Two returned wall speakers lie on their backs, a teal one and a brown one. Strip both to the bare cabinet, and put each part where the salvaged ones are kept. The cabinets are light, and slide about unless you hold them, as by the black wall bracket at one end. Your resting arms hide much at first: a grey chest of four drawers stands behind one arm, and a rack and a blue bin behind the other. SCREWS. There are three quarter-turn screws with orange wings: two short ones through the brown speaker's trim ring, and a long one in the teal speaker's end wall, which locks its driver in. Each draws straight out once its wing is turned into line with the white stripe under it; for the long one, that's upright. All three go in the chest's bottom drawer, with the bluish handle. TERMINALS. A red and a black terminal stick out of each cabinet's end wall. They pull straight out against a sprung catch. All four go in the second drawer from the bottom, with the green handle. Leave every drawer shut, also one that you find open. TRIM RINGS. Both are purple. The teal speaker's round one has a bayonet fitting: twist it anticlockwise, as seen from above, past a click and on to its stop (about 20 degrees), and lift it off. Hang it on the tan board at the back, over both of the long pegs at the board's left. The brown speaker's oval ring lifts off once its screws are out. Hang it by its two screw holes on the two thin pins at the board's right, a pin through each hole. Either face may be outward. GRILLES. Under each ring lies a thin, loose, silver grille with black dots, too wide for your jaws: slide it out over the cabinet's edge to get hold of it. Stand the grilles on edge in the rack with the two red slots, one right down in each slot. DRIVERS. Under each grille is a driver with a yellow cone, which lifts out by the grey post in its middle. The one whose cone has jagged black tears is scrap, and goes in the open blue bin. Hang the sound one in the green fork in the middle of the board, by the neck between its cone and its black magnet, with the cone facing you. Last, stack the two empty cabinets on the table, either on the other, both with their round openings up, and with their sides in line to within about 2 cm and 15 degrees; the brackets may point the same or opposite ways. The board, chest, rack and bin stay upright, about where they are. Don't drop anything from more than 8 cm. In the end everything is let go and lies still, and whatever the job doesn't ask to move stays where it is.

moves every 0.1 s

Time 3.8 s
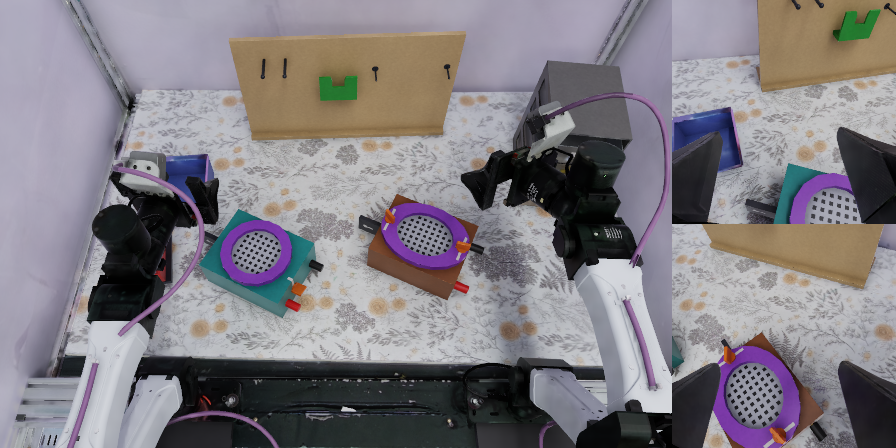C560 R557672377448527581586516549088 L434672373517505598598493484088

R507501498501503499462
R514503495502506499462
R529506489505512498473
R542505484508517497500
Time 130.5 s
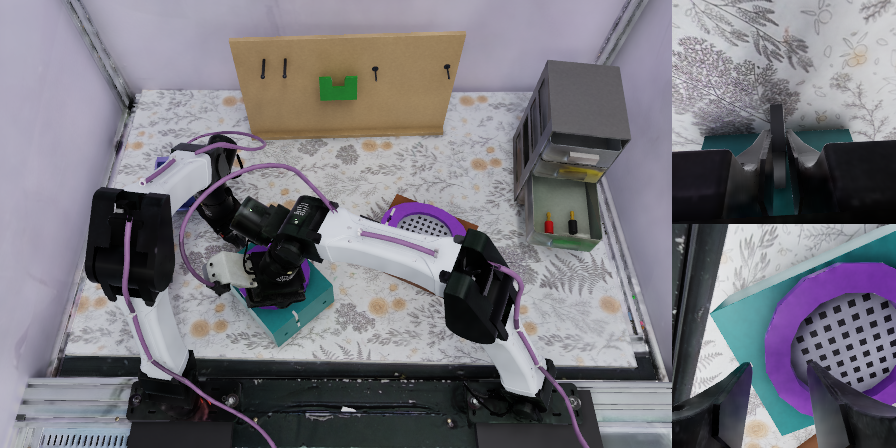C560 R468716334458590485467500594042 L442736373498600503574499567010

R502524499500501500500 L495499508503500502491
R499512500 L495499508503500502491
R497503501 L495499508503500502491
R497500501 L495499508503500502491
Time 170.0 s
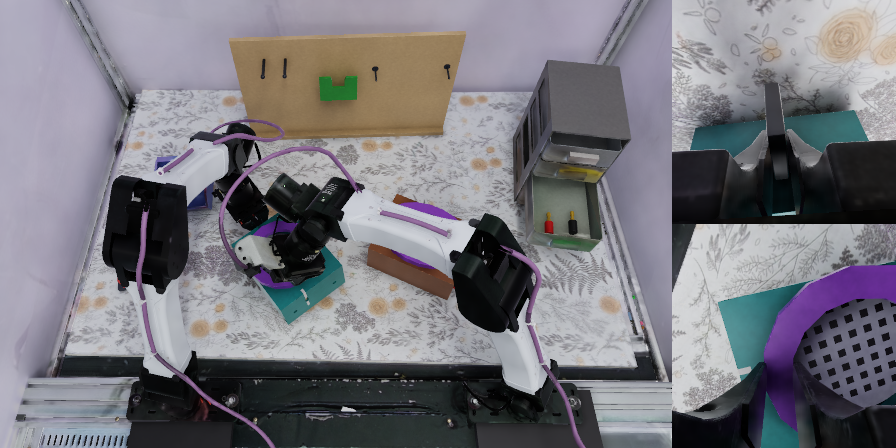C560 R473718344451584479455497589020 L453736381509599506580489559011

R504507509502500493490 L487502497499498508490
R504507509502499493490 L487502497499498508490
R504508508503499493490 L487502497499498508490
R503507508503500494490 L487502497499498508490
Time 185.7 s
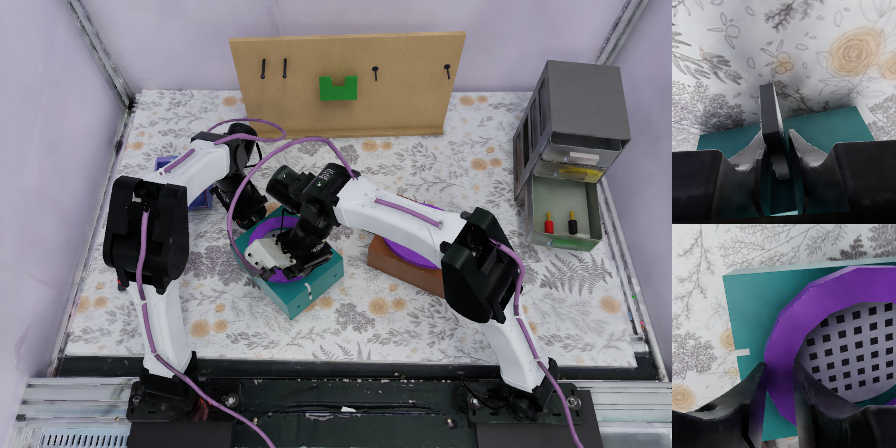C560 R477719349460588474436494576020 L450736382502600508581494559014

R509504494495499494490 L501500495496503498490
R510505494495499494490 L501500495496503499490
R510504494496499494490 L501500495496503499490
R510504493496499495490 L501500495496503499490
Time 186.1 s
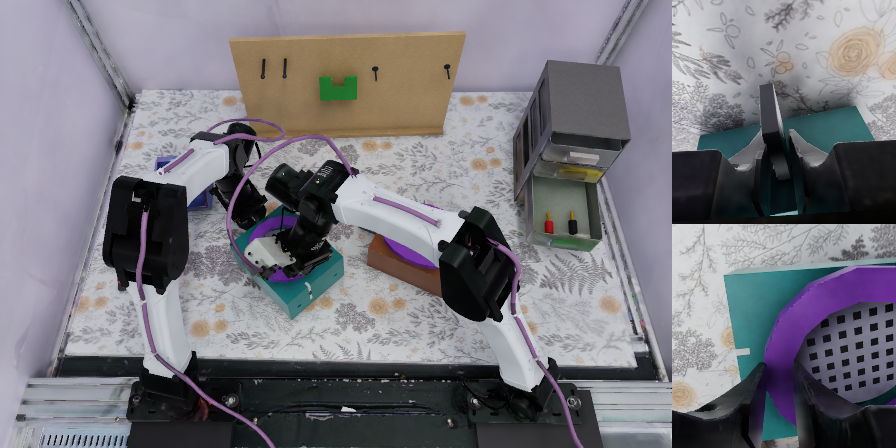C560 R477719349461588472435495575020 L450736382502600508581493559014

R510504493496499495490 L501500495496503499490
R511504493496498495490 L501500495496503499490
R511504493496498495490 L501500495496503499490
R511503493496498495490 L501500495496503499490
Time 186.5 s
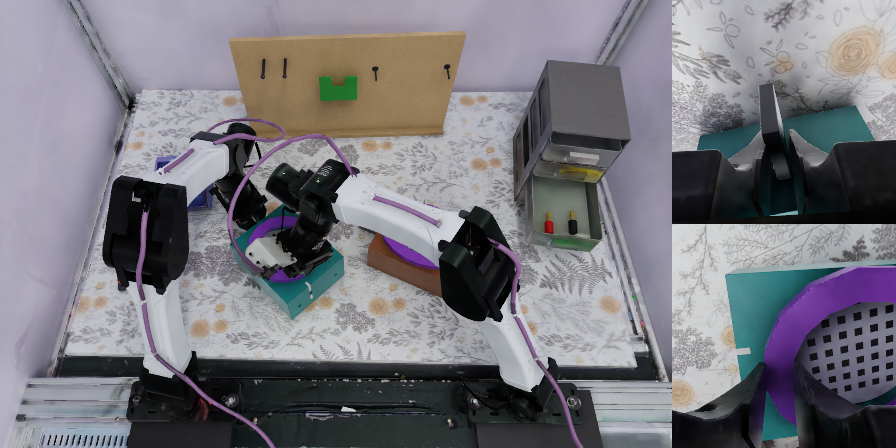C560 R478719349461588472433494574020 L450736382502600508581493559014

R512503493496498495490 L501500495496503499490
R511503493496499495490 L501500495496503499490
R511504494496500495490 L501500496497503499490
R511504494496500494490 L501500496497503499490
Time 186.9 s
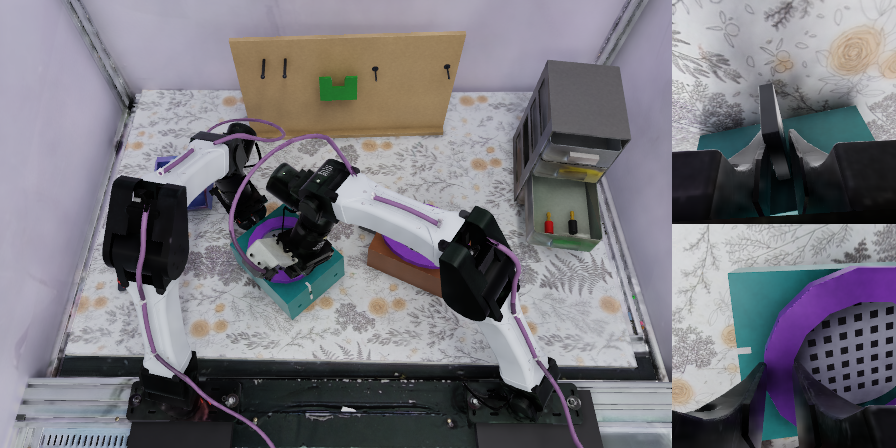C560 R478718349461588471432494573020 L450736382502600508581493559014

R511504494496500494490 L501500496497503499490
R511504494496500494490 L501500496497503500490
R511504494496501495490 L500500496497503500490
R510504494496501495490 L500500496497503500490
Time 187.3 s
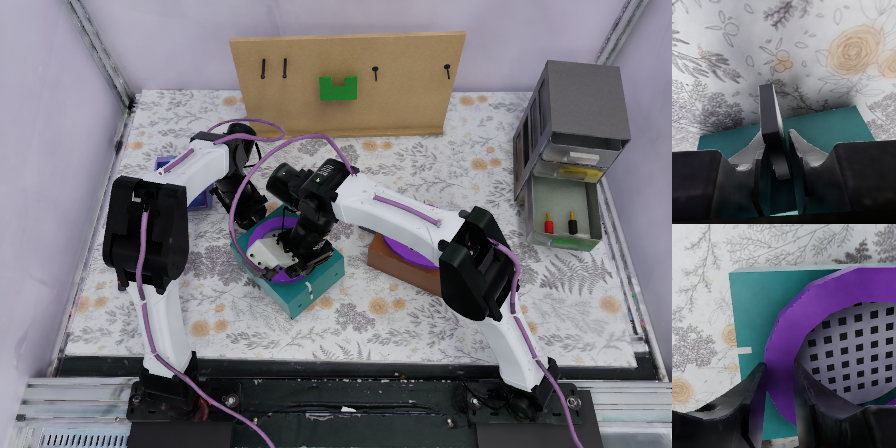C560 R478718348462588471432494573020 L451736382503600508581493559014

R510504494496501495490 L500500496497503500490
R510504494496501495490 L500500496497503500490
R510504494496501495490 L500500496497503500490
R510504494496501495490 L500500496497503500490
R510504494496501495490 L500500496497503500490
R510504494496501495490 L500500496497503500490
R509505495496501495490 L500501496497503500490
R508505496497501496490 L500501497498502500490
R507506496498501497490 L499502497
R506507497499501498490 L499502498499501500490
R506508497499500499490 L499503498
R505508498500500500490 L499504499500500500490
R505507498500500500490 L500503497
R505506497501500500490 L501502496
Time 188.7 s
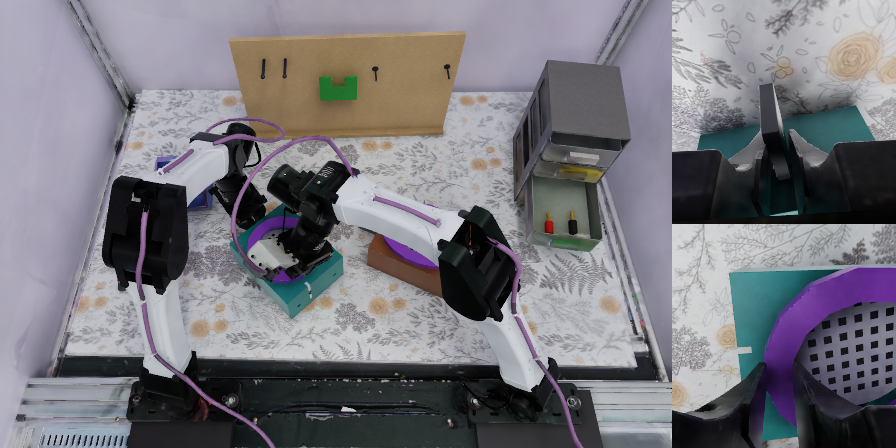C560 R477720349461587472431492572020 L450736383502600509581493559014

R504505497 L501502496
R505505497 L501502495
R506504498 L501502495
R507504499 L502502495
R507503500 L501502495
R508503501 L501502495
R508503500 L501502495
R508503500 L501502495
R508503500 L501502495
R508503500 L501502495
R508503500 L501502495
R508503500 L501502495
R508503500 L501502495
R508503500 L501502495
R508503500 L501502495
R508503500 L501502495
R508503500 L501502495
R508503500 L501502495
R508503500 L501502495
R508503502 L500502495
R508503503 L499502495497501499490
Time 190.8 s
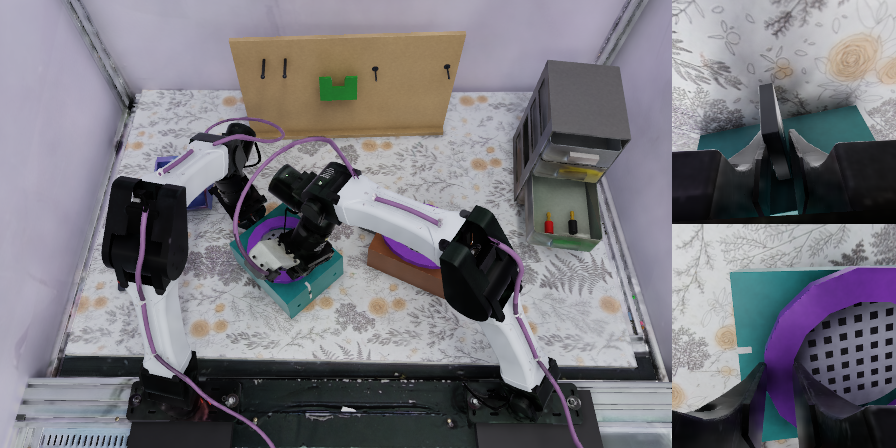C560 R477720349460587472431492572020 L450736383502599510581493559014

R508503505 L498502495497502499490
R508502506499501497490 L497502495497503499490
R508502507499502497490 L498502495497503499490
R508502508499502496490 L498502495497503499490
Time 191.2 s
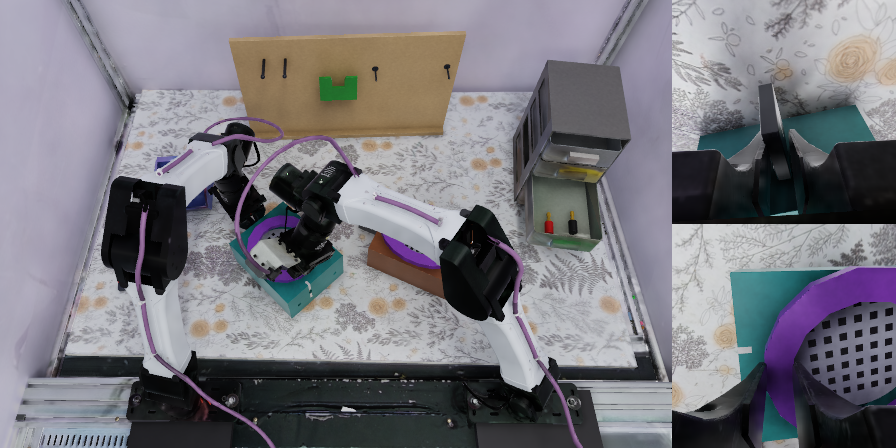C560 R478720350460587471430491571020 L450736383502599510580492559014

R508502509499503496490 L498502495497503500490
R508502510499503496490 L498502494497503500490
R508502509499503496490 L499502494497504500490
R508502508499503496490 L499502493497504500490
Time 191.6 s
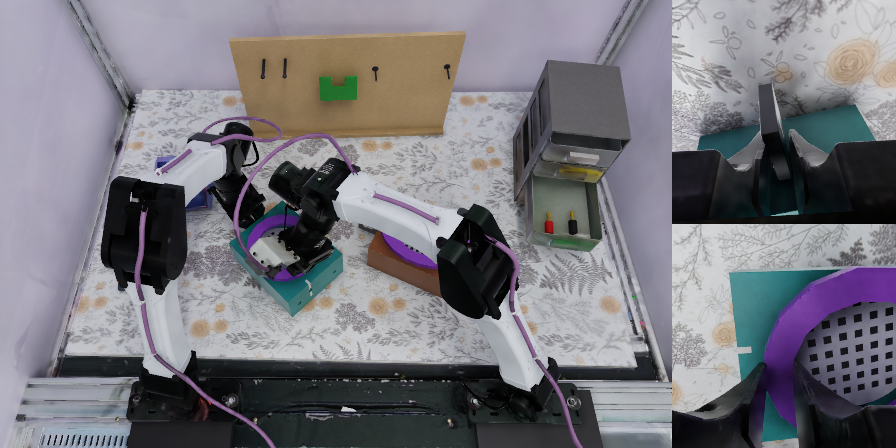C560 R477720350460587471430492571020 L449736384503599511580492559014

R508502508499503496490 L499502493497504500490
R508502507500504496490 L499502493497504500490
R508502507500504497490 L500502493497504500490
R508503507500504497490 L500502493497504501490
